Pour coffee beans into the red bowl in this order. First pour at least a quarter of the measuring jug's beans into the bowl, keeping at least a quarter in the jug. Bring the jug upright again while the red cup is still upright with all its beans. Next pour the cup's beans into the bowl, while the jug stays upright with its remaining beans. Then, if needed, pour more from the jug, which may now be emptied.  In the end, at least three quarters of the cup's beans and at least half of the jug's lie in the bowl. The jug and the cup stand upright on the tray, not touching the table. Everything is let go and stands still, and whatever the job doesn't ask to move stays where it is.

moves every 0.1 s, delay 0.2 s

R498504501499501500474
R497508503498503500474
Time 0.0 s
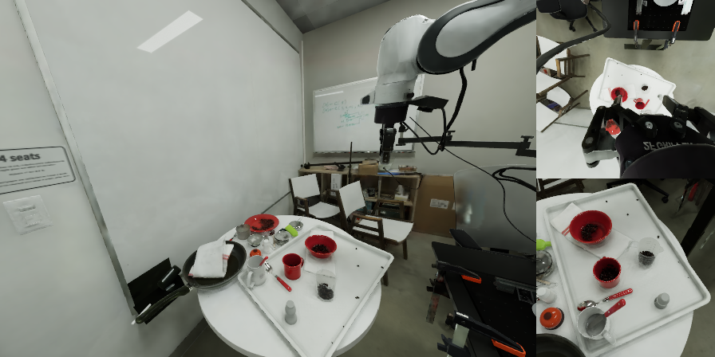C515 R590529380505599512450513414084e680449297

R492520507496506499477
R487530511494510499487
R480545518491516498500
R475556524488520497500
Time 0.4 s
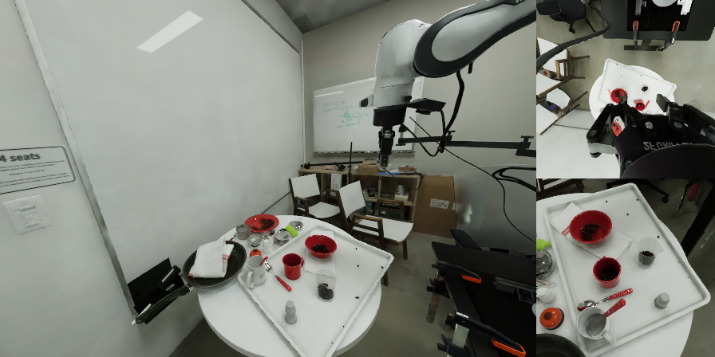C515 R589533381507599509448511416057e676448300

R470567530485524496500
R465573536484526496500
R462577539483527495500
R461579541483528494500
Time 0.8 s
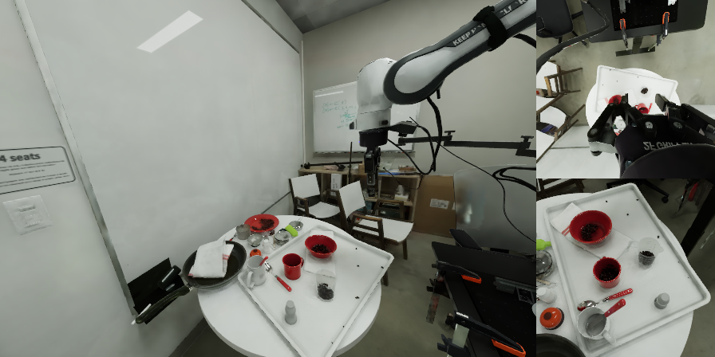C515 R584548384509600497434504425058e664446310

R460580541483528494500
R459580542483528494500
R458580542484528495500
R458580541484528495500
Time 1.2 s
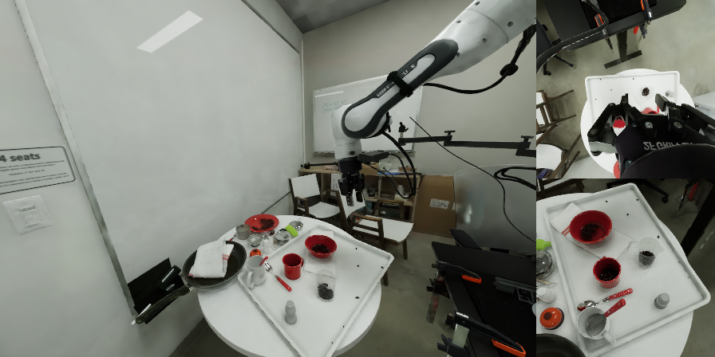C515 R575572393511597477417496445058e641451330

R459579540483528494500
R460578538482527494500
R462577533482527494500
R464577527482527495500
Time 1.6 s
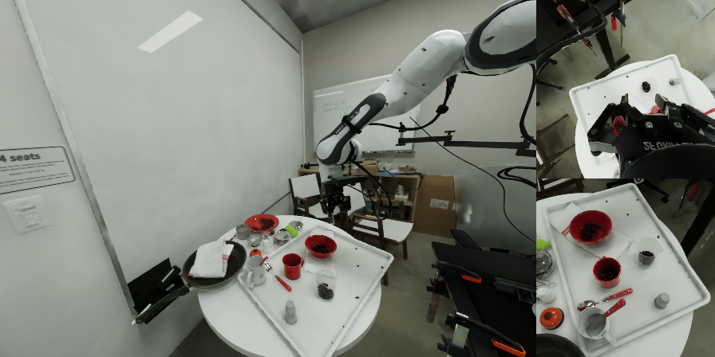C515 R566596403506592461405494470058e623467349

R468572519483525496500
R471567513483524496500
R477554507486520497500
R481543503488517498500
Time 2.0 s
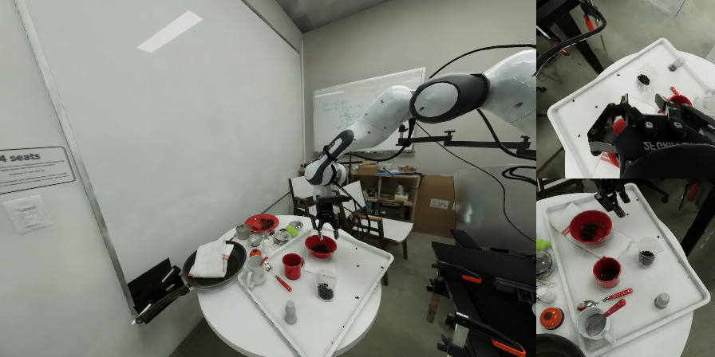C515 R559620408499584446400496496058e613488364

R485527501491513499500
R487515501493510499500
R489504502494507500500
R490497503496505500500
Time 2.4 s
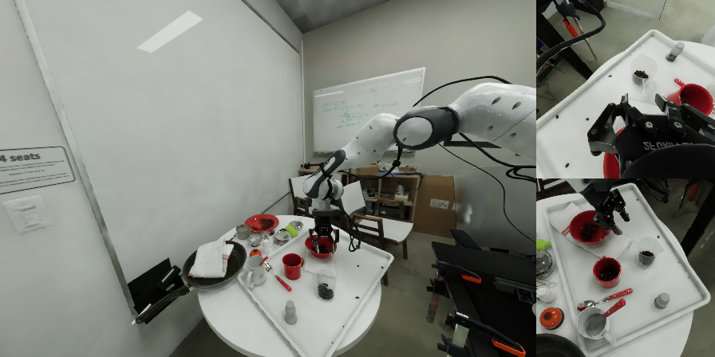C515 R556635408493579439401499511058e611503371

R492494503497504500500
R493494503497503500500
R494495502497503501500
R495495502497503501500
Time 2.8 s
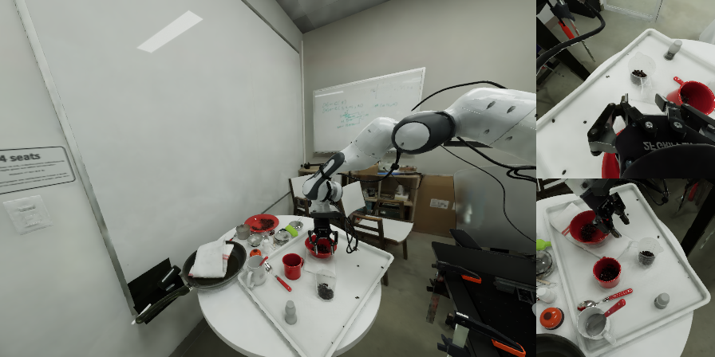C515 R555637408491578438401500514058e611506372

R497497502497502501500
R498499502
hold
hold
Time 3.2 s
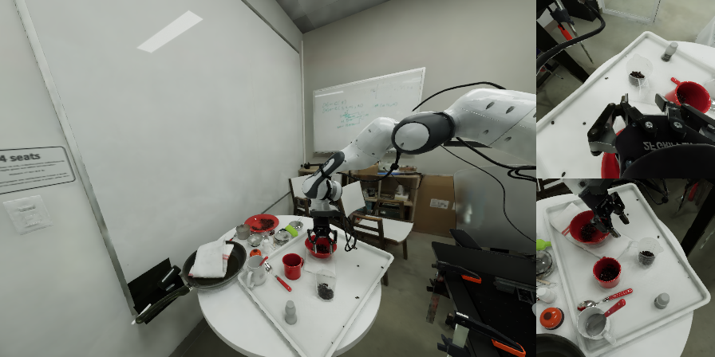C515 R554635408490576436401500516058e612506372

hold
hold
hold
hold
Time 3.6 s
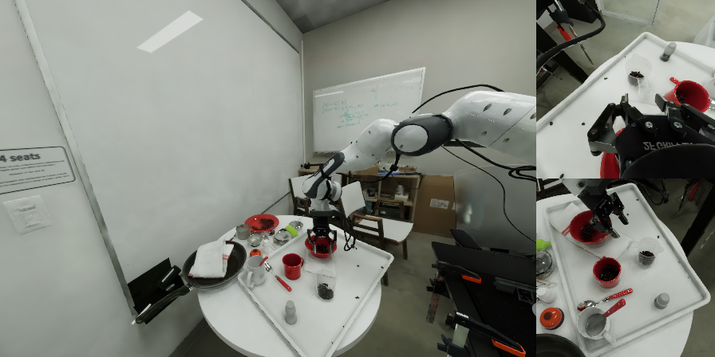C515 R553636409489576436401500516058e612508373

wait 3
R499501498501498499509
R496502497501497499509
R492510491501494499507
R489518486501492499500
R490528480501492499500
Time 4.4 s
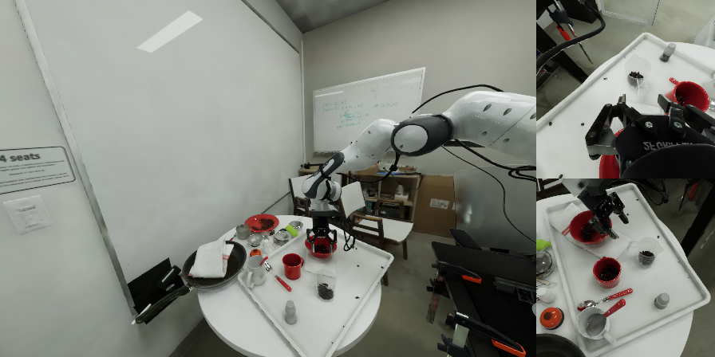C515 R553635408489576435401499516068e611508373

R493535476501493499500
R498534480502494499500
R500531485503496500500
R501523492503496500500
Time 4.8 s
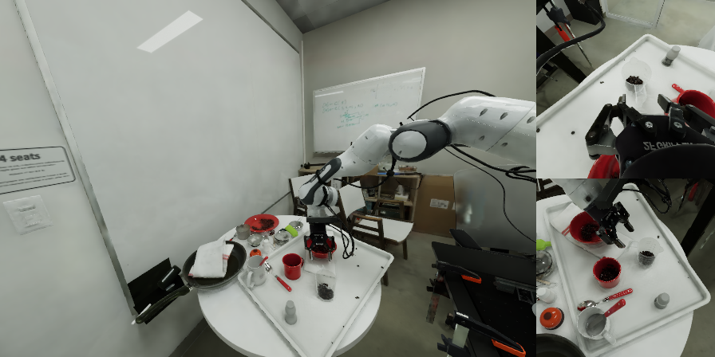C515 R549641401493574433401500512067e609512372

R502515497503497501500
R502509501504497501500
R502506503504497501500
R502505502503497501500
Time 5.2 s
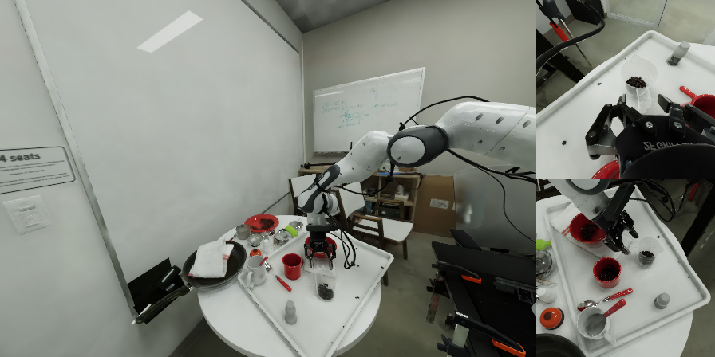C515 R549647397494574433401501511067e607515371

R502504502503497501500
R502504502503497501460
R502504501503497501460
R503504499502497500460
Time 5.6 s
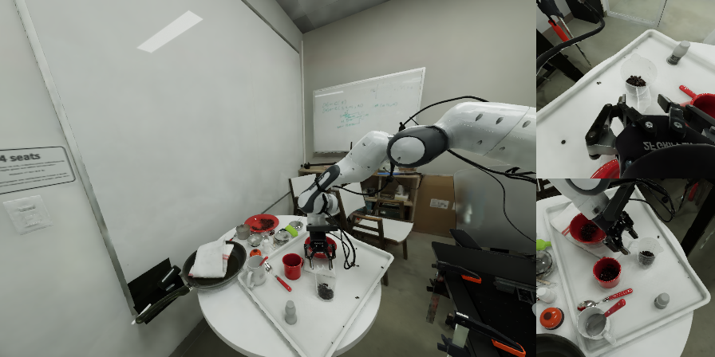C515 R548648398493575434401501511066e607515371

R503502498501498500460
R503501498500499500460
R502500499500500500463
R502499500500500500472
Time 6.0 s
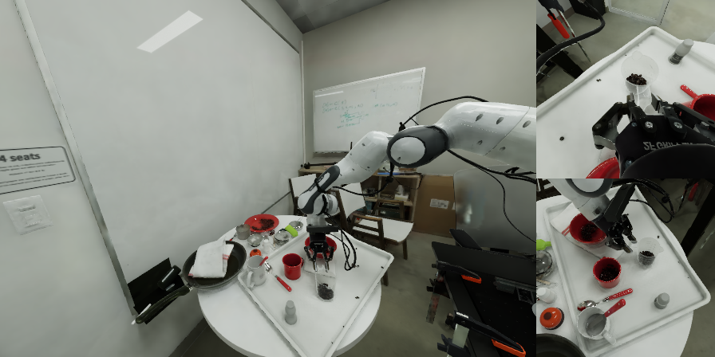C515 R549649398495576435400500508033e607515371

R501499500500500500476
R501499500500500500476
R501499500500500500476
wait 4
R501495500
R501491500
R501479500
R500467500
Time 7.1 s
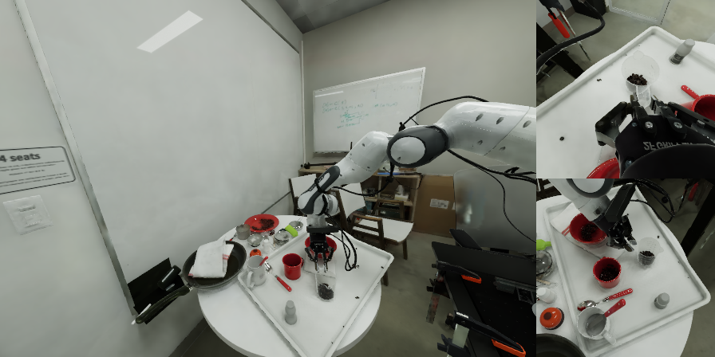C515 R549649398495576435400500508024e607514371

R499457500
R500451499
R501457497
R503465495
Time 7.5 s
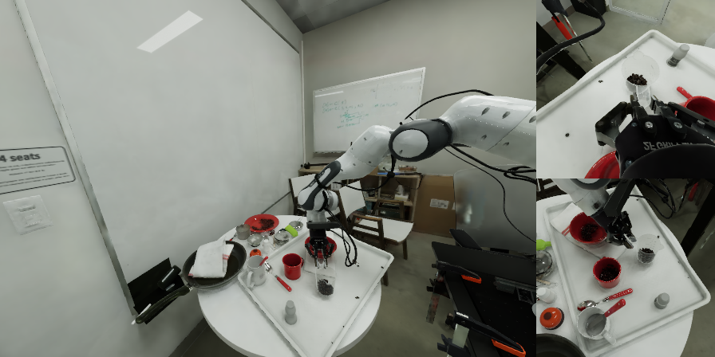C515 R548643399495577436400499507024e607510370

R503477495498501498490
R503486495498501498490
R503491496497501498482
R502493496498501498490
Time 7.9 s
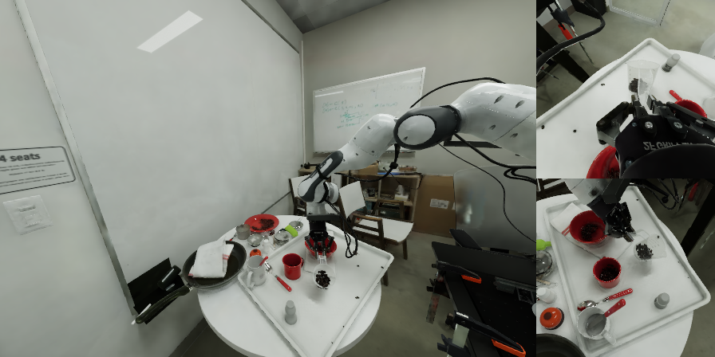C515 R548634399494577437400498507014e609503369

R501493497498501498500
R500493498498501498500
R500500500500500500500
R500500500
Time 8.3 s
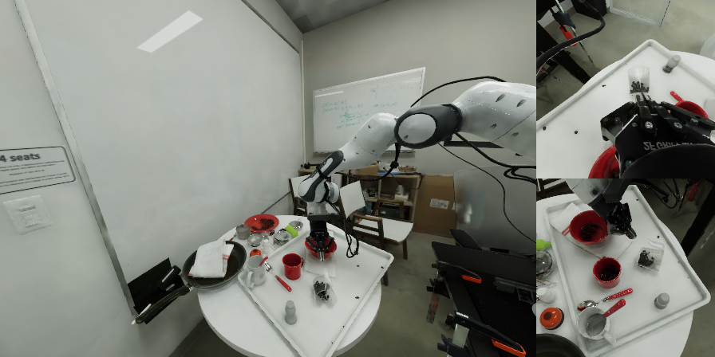C515 R549634398495577436400499507000e609502369

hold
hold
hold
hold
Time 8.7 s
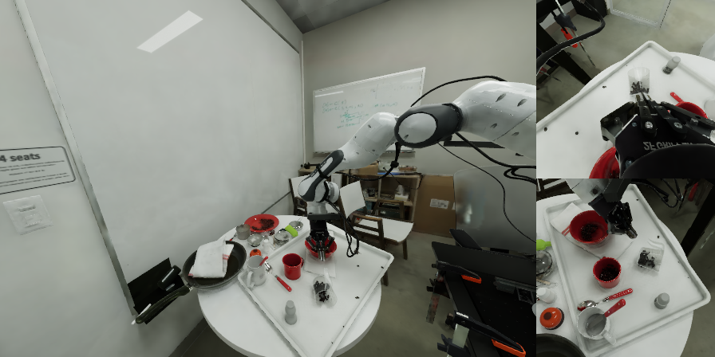C515 R549633397495576436400499507000e609502368

hold
R499496501501500500540
R499491501501500500540
R500484497506501501540
R500478493510501501540
R501478484519502501540
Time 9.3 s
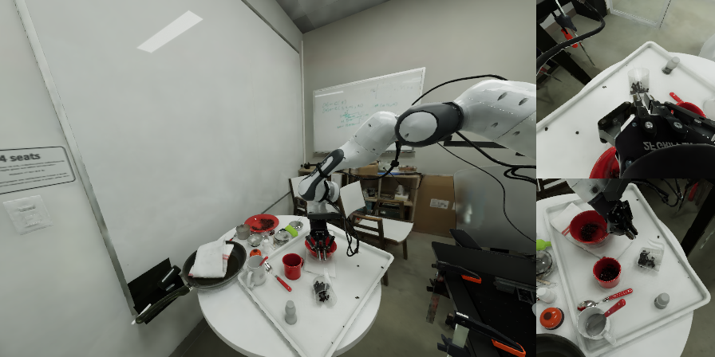C515 R549632398494577436400499507016e609500368

R502479476526503501535
R504483468532504502527
R506485462535506502518
R509486460537507502510
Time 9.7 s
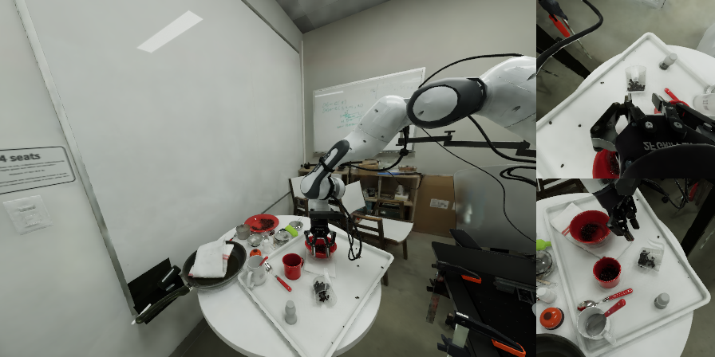C515 R547628397492588453400495508050e609488360

R512487462537507503500
R512490465537507503500
R511494468536508503500
R509499471536508504500
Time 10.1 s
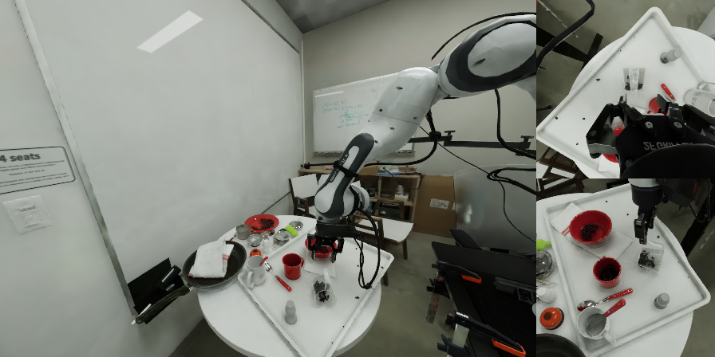C515 R547626386488599492401489508064e607474341

R505503473537507504500
R502508475538507504500
R499512479540506504500e461579351
R495513485540506504500e479602336
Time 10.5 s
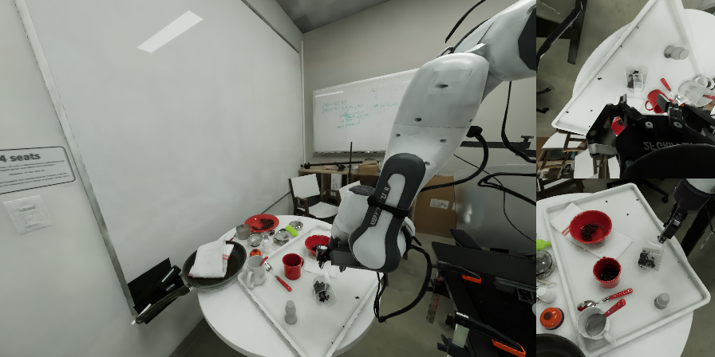C515 R550624375486595528402483509064e600474317

R491512490541505504500e507625326
R486507497535503505500e529629342
R482504502530501505500e542624370
R478502506521500505500e535598413
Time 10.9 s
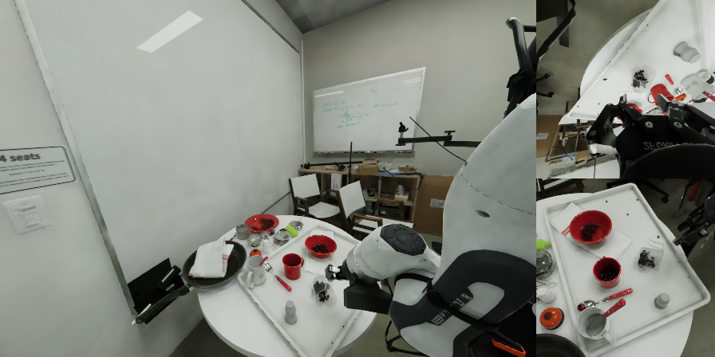C515 R555627366489583555402481510064e595491280

R474504507513498505500
R477506510507499503500
R482507512502500502500e496526499
R484506509
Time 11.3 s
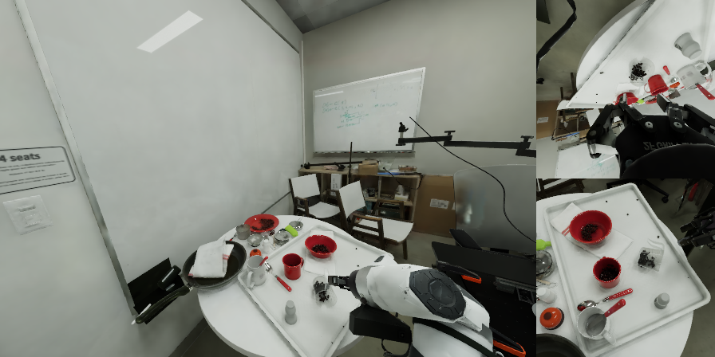C515 R554626364487569571403476505064e605513252

R484507503
R486509500
R491508499
R496505500
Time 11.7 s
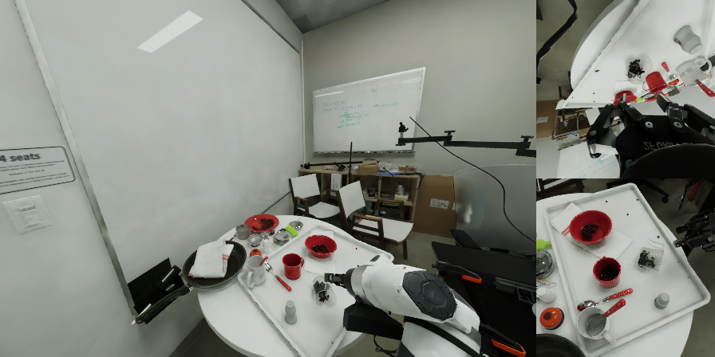C515 R551626367486568572404474506064e605518251

R500503500
R502501499
R503501498
R503500498
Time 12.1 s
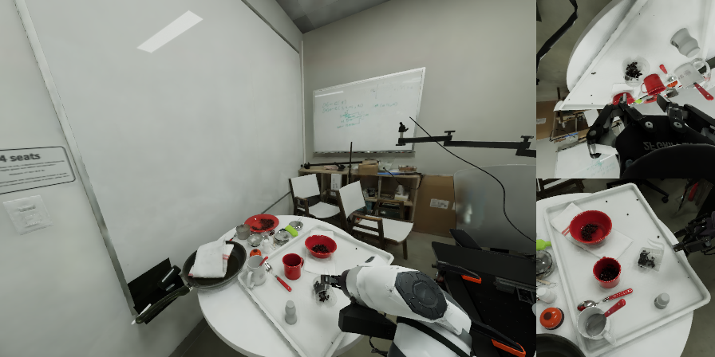C515 R549628368486568572403475505064e603519252

R503500498
R502500498
R502499498
R501498499
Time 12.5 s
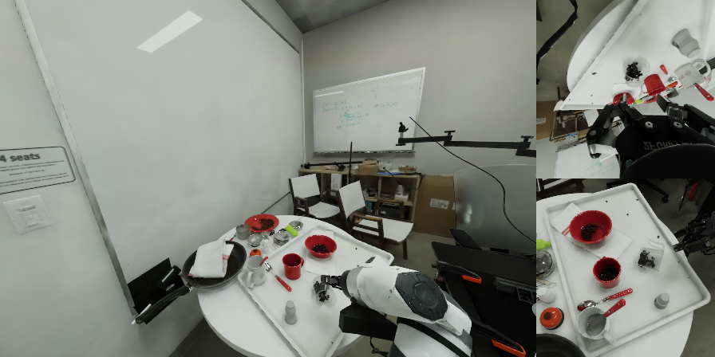C515 R549628367486568572403475505064e603519252

R501498499
R501498499
R501500502e501502499
R500502504e497503502
R498509510
R494516515
R491521522
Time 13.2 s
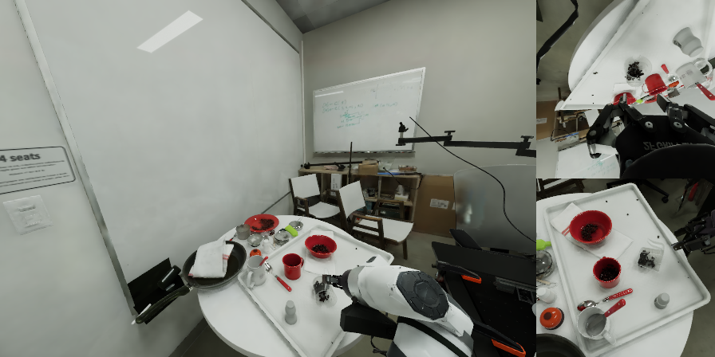C515 R550628368486569572403475506064e603520252

R490523527
R489521526
R489519522e477511529
R489514514e486510519
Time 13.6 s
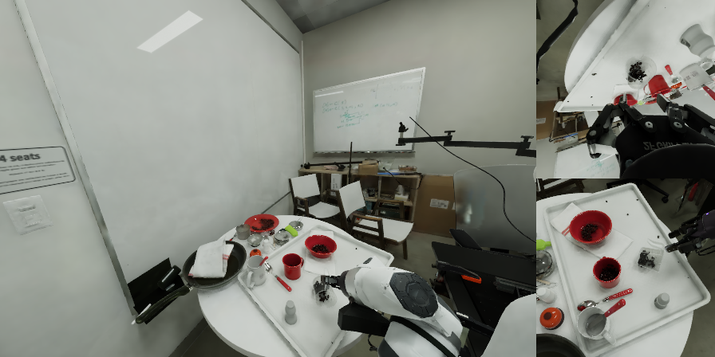C515 R550633373487568572403475506064e597521259

R492511508e493510510
R496508502e498510503
R498506500e500510499
R500503501e501510497
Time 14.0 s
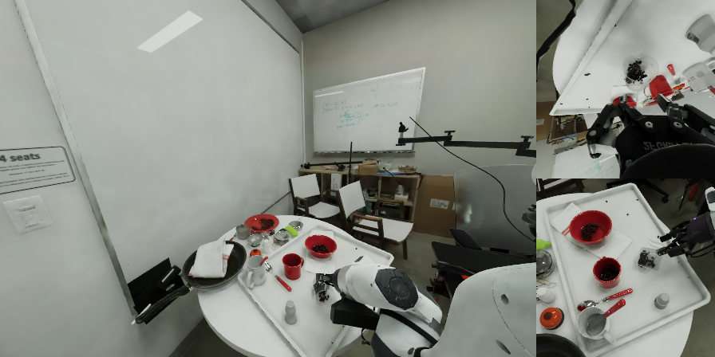C515 R548637377487569571403475505064e591521266

R501503502
R501503502502500501460e501510497
R501503502502500501460e501510497
R501503502501500501460
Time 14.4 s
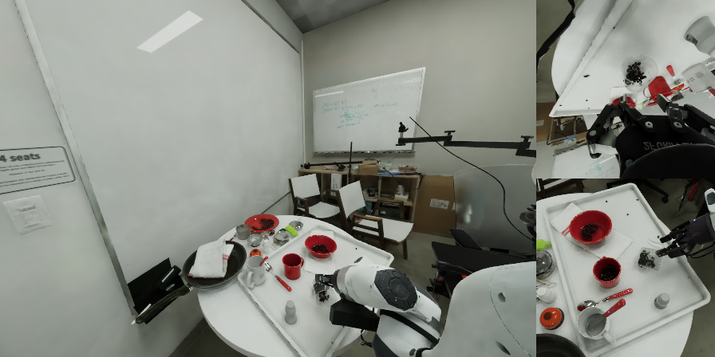C515 R547637377486569571403475506062e591521267

R500502500501501501460
R499502500500501501460e501506498
R498501499500501501466
R498500499500500500475
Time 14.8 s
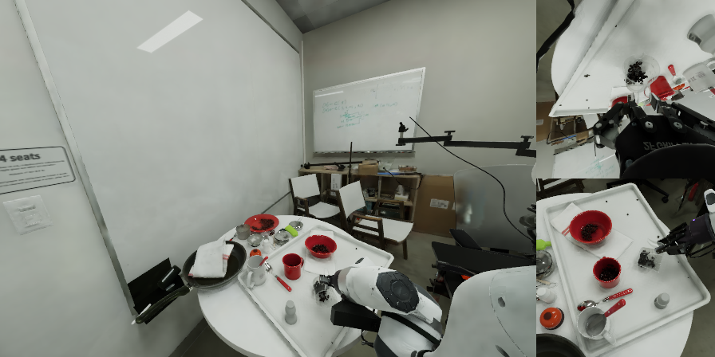C515 R548638378486568572403475505029e591522266

R498500499500500500476
R499500499500499499476
R499500499500499499476
hold
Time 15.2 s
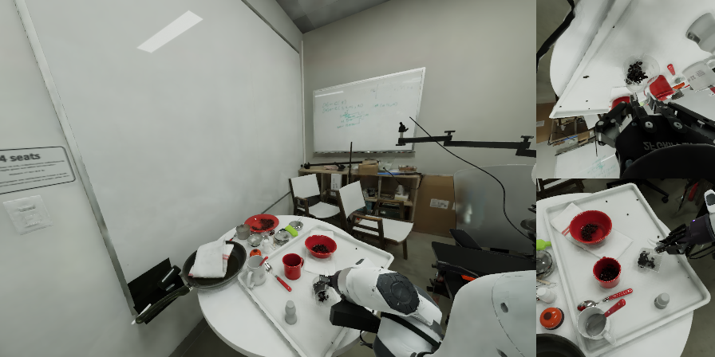C515 R548638378486568572404473506023e591523266

hold
hold
hold
R501498500
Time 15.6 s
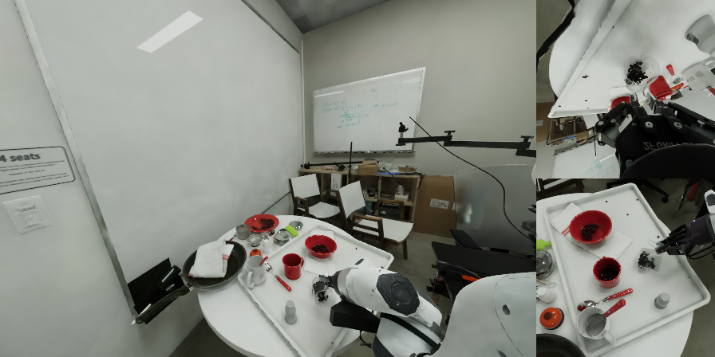C515 R547638378485568572404474505023e591523266

R501496500
R502491502496501500490
R502485504492501501490
R503480509486502502490e477423578
R502474512480503503490
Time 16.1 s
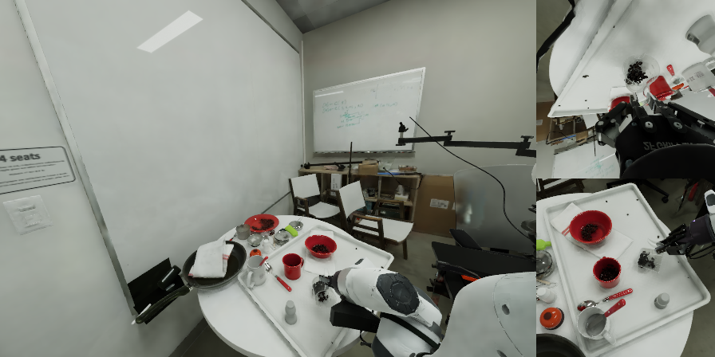C515 R548638378486568572403474505023e590522268

R501469514474504504490
R500465514471504505490
R499464510470503506490
R500466506471502506490
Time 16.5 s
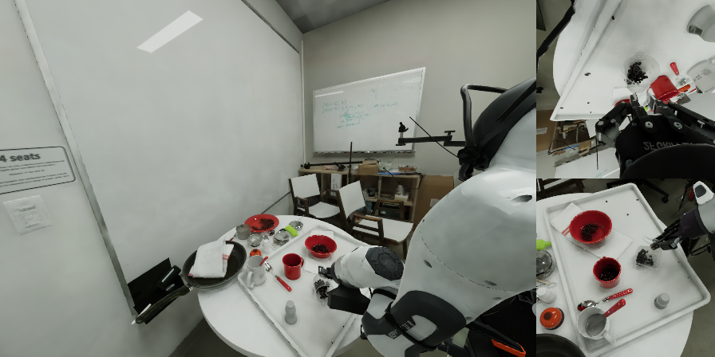C515 R549636383488578561404475512023e585506289

R502472500471501506490
R504478497471501505490
R505482497472501505490
R506484499473501505490
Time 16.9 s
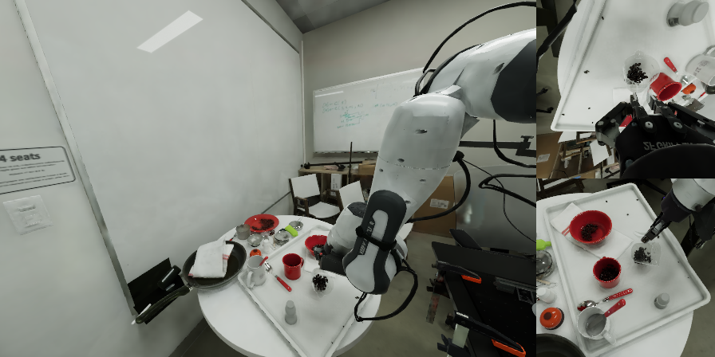C515 R548630389485591538406475524023e592484321

R506487500474501504490
R505489501474501504490
R502493501474501504490
R501496501475501504490
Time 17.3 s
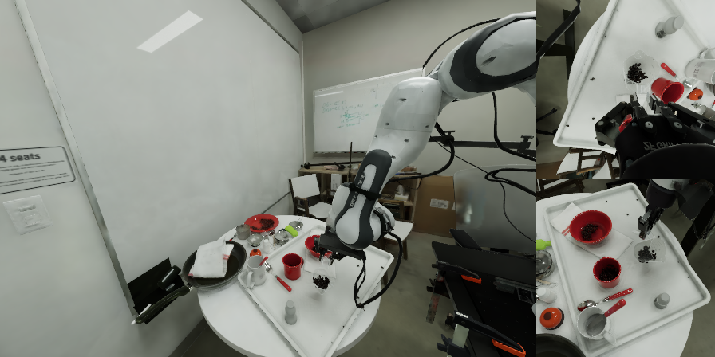C515 R550628391481597513408478533023e606475343

R500499501475501504490
R500501501475502504490
R498506500474503504490
R497510499474503504490
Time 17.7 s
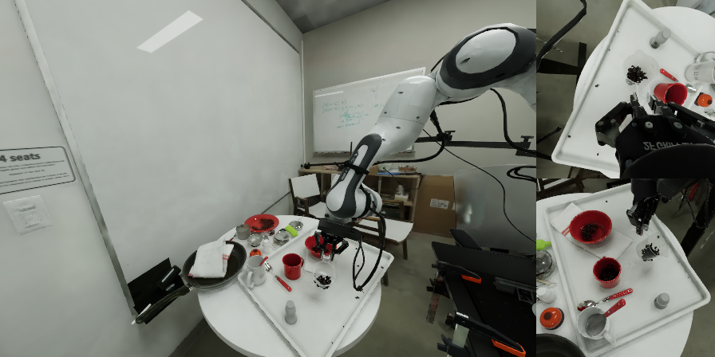C515 R551626392477597488410484539023e618474356

R497514498475503503490
R496516498476503503490
R496514498480503502490
R496514498481503502490
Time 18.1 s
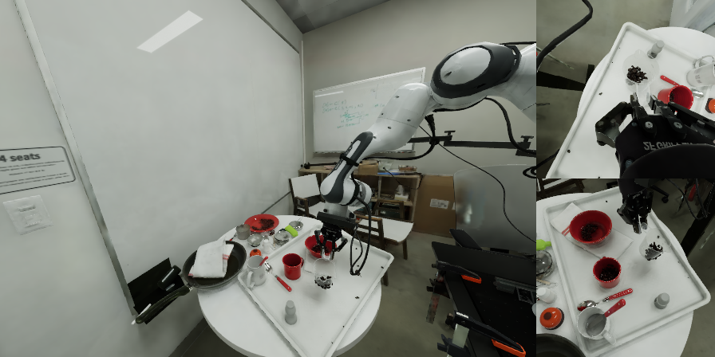C515 R552627393473590465411490544023e624478365

R496513497481503502490
R497511497484502501490
R498509498487502501490
R499507497491502500490
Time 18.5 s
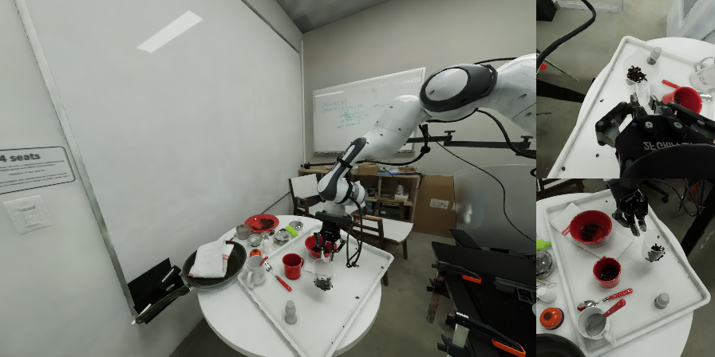C515 R552630393469582451412496547023e626485371

R499505496494501499490
R500504495496501499490
R500503494497501498490
R502503494497501498490
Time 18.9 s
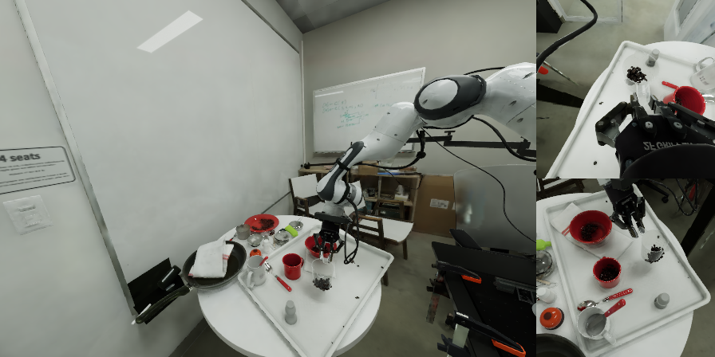C515 R551632394467577446413497548023e627490374

R503502495497501498490
R503502498498501498490
R502501500
hold
